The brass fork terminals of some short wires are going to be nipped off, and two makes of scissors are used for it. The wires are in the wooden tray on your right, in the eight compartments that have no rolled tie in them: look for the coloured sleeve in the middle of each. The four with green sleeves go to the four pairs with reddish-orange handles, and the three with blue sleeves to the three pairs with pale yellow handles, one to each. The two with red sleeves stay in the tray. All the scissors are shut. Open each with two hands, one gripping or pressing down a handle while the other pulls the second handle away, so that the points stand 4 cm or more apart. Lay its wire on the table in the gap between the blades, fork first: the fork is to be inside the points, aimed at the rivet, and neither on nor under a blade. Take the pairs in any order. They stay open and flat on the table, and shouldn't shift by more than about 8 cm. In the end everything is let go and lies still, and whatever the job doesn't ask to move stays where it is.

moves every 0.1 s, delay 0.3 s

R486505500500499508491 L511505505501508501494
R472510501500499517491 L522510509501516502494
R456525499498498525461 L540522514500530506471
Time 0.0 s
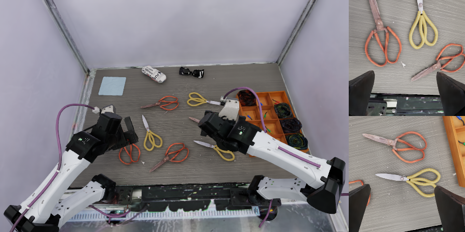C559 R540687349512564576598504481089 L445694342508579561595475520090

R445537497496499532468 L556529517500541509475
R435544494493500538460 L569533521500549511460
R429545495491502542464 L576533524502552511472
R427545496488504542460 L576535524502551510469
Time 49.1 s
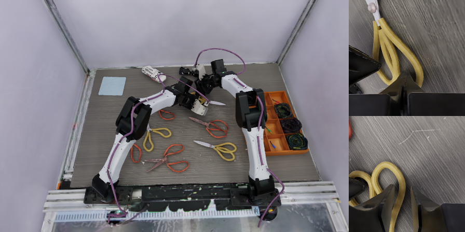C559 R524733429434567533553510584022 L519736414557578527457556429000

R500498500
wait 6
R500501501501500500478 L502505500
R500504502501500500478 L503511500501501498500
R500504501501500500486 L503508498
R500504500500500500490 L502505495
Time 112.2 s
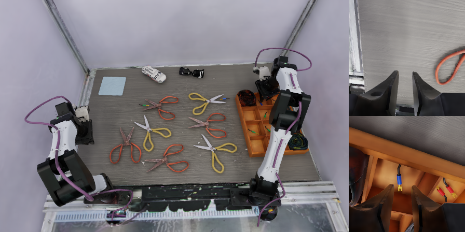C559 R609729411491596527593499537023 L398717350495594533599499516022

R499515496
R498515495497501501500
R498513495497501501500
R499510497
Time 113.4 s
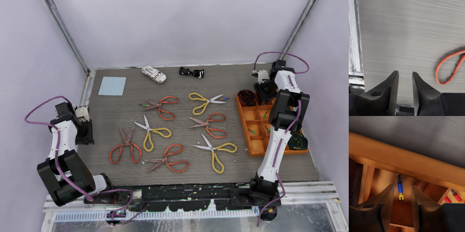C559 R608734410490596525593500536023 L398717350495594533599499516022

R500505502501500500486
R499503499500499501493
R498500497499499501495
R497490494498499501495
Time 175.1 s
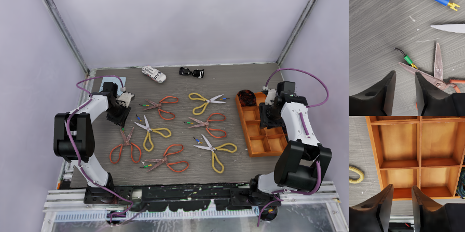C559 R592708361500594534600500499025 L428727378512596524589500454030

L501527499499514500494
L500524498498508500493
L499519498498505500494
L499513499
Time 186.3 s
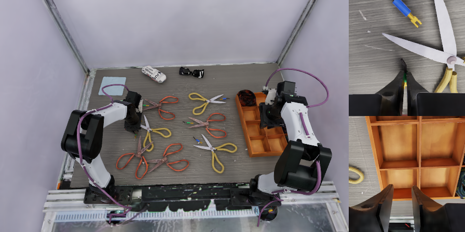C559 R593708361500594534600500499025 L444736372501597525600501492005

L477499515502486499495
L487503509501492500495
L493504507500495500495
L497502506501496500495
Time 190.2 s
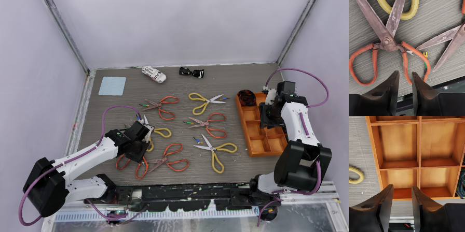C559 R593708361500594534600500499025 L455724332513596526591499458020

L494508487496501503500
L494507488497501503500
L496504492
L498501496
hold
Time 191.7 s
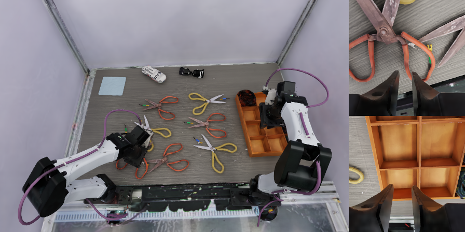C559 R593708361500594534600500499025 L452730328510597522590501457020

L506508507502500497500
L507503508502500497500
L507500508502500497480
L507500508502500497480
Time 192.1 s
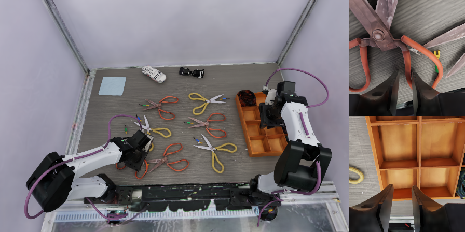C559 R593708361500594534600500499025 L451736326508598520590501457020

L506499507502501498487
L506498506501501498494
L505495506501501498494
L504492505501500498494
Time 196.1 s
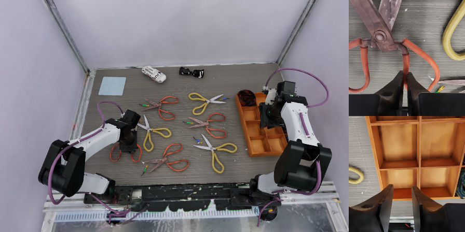C559 R593708361500594534600500499025 L443732343496598519600503506007

L493513489497497504494
L492512488496497504494
L492511488496497504494
L491510487496497504494
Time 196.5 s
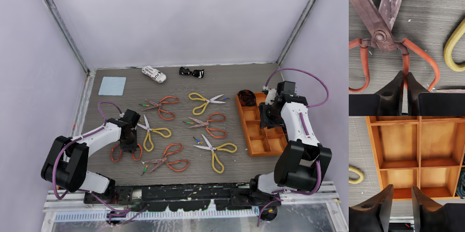C559 R593708361500594534600500499025 L444734345496598520600502510007

L491510487496497504494
L492509488496498504494
L494505492497499503494
L496502496
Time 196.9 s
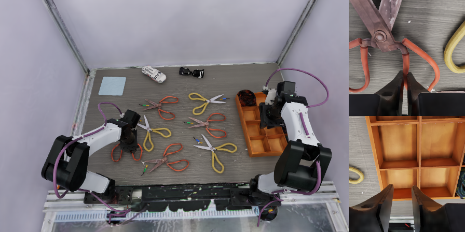C559 R593708361500594534600500499025 L443735345496598520599502510007

L498500498
L498500498
L499500498
L499500498
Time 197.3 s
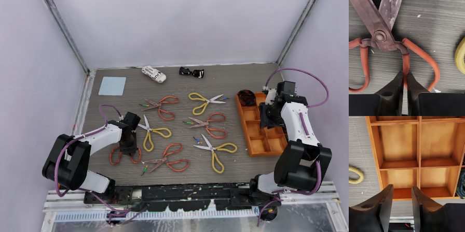C559 R593708361500594534600500499025 L442736343493598518599505512007

L499500498
L499500498
hold
hold
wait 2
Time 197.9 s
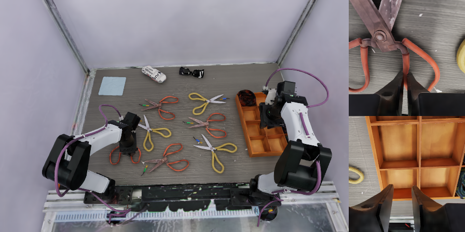C559 R593708361500594534600500499025 L442736342493598517599505512007

hold
L500499498499499501515
L499498495499499501515
L500493498500499501514
L504488501501500498500
L505480503503500497500
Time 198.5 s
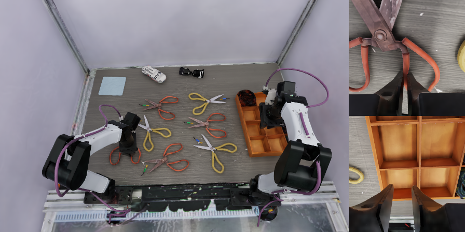C559 R593708361500594534600500499025 L441736342491598517599507512013

L506472506505500497500
L512467505506504496500
L517466502506508495500
L530476484505520495500
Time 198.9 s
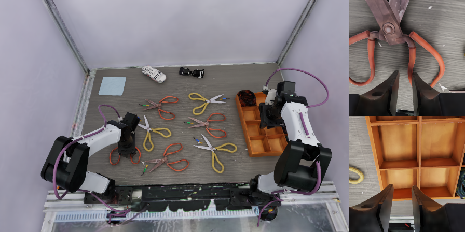C559 R593708361500594534600500499025 L440735341490598516599508512021

L542485467505531494500
L550494454504540494500
L548502447502543495500
L534505459500533497500
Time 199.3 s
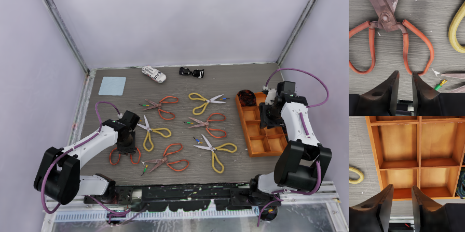C559 R593708361500594534600500499025 L444727340495597523600504504021

L523506473499523497500
L512503488499511497500
L509501495499506496500
L510499498500505496500
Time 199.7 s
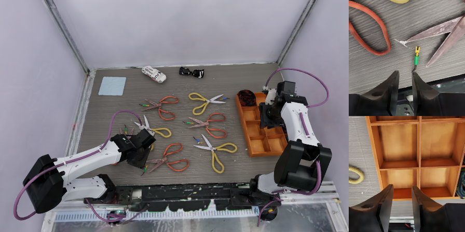C559 R593708361500594534600500499025 L457727325507596526593503464021

L510499498500504496500
L510499498500504496500
L510499498500504496500
L509499498500504496500
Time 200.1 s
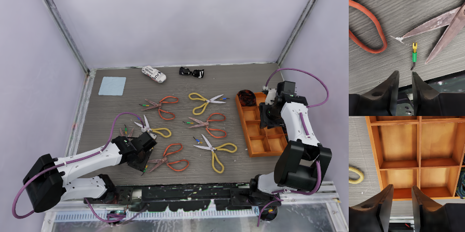C559 R593708361500594534600500499025 L457727324507597525592503461021

L507499499500503497500
L504500499
hold
hold
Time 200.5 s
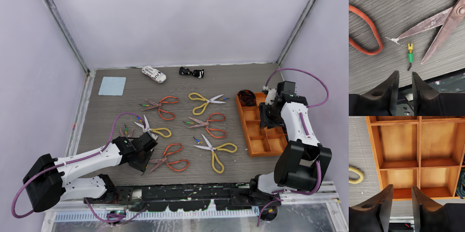C559 R593708361500594534600500499025 L458727324510596525591501459021

hold
hold
hold
L501508502500501500500
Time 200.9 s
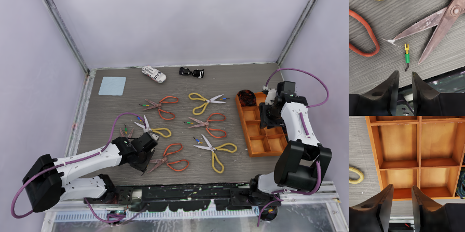C559 R593708361500594534600500499025 L459727324512596525591500458021

L503515504501503499500
L502521503501503499500
L501523502500502500500
L501518503
L502513503
L502507504
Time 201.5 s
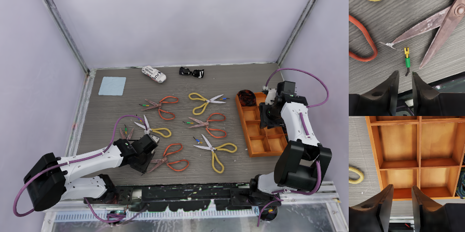C559 R593708361500594534600500499025 L459732323512596524589500455021

L502503503
L501502503
L500502502
L499502501
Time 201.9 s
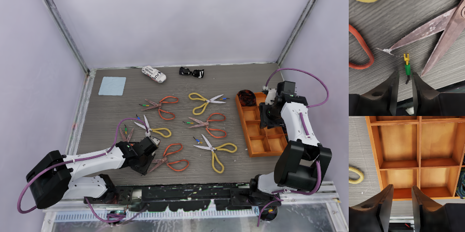C559 R593708361500594534600500499025 L459735323513596524589500454021

L499502501
L499502500
hold
hold
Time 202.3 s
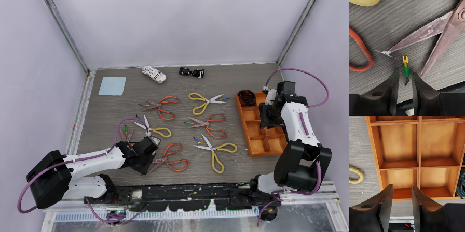C559 R593708361500594534600500499025 L460735324514596525589499454021

hold
hold
L499502500499500501491
L498504499499500502491
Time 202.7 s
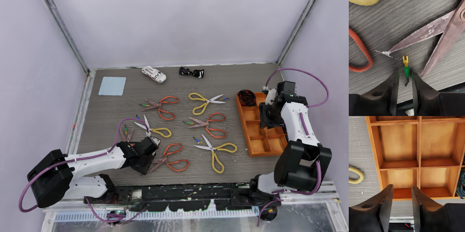C559 R593708361500594534600500499025 L459736324513596524589500454021

L499503500499500502481
L499502500499500501487
L497502500500500502494
L496501500500499502495
L496499500500500502495
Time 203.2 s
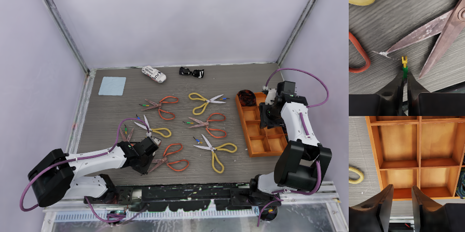C559 R593708361500594534600500499025 L460736323514596523589499454006

L496497500500501502495
L499491501500507501495
L502485503500514499495
L505487505500528501495
L509489507499540501495
L514491510501548500495
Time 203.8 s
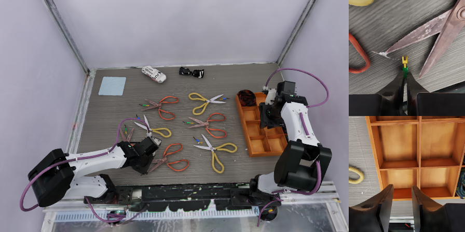C559 R593708361500594534600500499025 L460736323514596522587499451006

L514494510501552500495
L511496508502544498495
L510497507502536497495
L508497505502524497495
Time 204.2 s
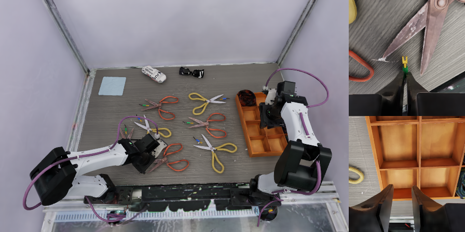C559 R593708361500594534600500499025 L460735324518597515567500426006

L507498504502515498495
L506497503501508498495
L505497502501504498495
L505497502500502498495
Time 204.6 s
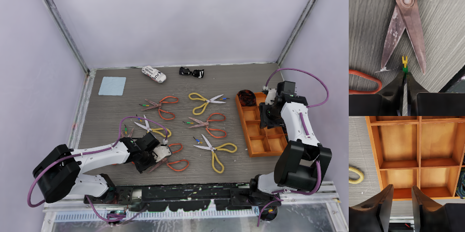C559 R593708361500594534600500499025 L461736325521597509540500408006

L505497501
L505497501
L505497501
L505497501
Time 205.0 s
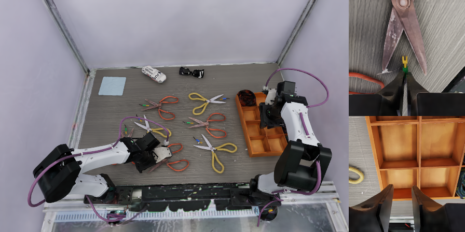C559 R593708361500594534600500499025 L461736325522597509536501407006

L504497502
L504497502
L503497502
L503497502
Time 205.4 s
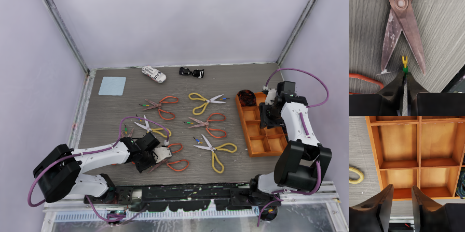C559 R593708361500594534600500499025 L462736325523597508535500406005

L502498502
hold
hold
hold
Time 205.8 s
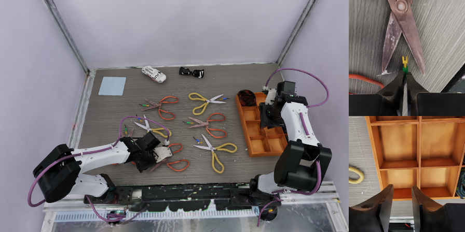C559 R593708361500594534600500499025 L462735325524597508535500406005

hold
L498502499500500501514
L497504498499500501511
L496499497499500501509
L496495497
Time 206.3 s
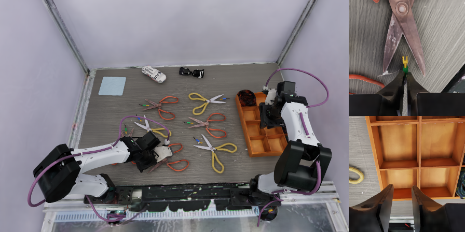C559 R593708361500594534600500499025 L463735326524597509535500406006

L494485495
L492477493498500502500
L495463496499500501516
L497454498500500501516
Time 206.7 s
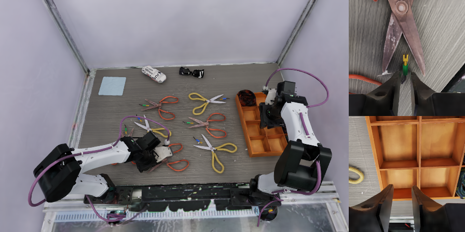C559 R593708361500594534600500499025 L462735325523597508535499406016

L497460498499500501520
L495469496499500502509
L491486492497500503507
L490496491497500504500
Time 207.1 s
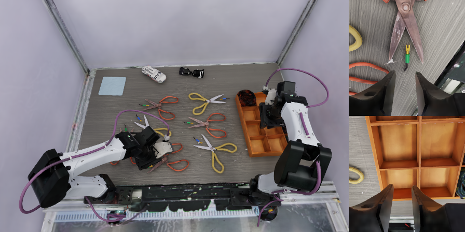C559 R593708361500594534600500499025 L464724327526596510535501406032

L492499492498500503500
L494499495
L495499496
L496498497
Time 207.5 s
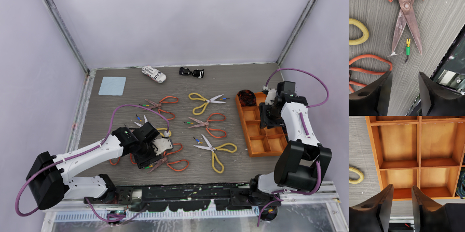C559 R593708361500594534600500499025 L464718327525596510535500406040

L497499497
L498499498
hold
hold
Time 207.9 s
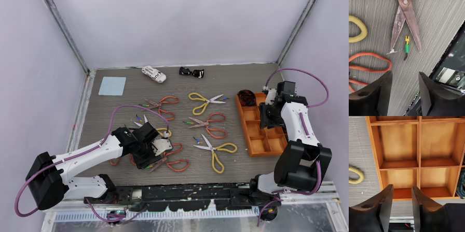C559 R593708361500594534600500499025 L463718326524597509535500406040

hold
hold
hold
hold
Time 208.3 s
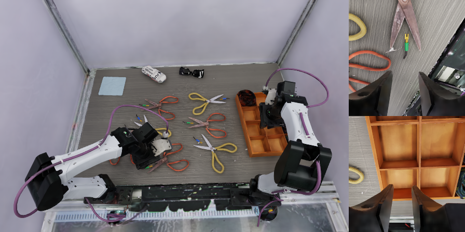C559 R593708361500594534600500499025 L463718326524597509535500406040

hold
hold
hold
hold
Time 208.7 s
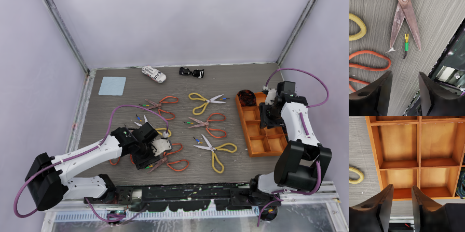C559 R593708361500594534600500499025 L463718326524597509535500406040

hold
hold
hold
hold
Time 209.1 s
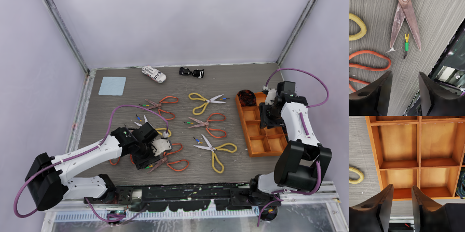C559 R593708361500594534600500499025 L463718326524597509535500406040

done
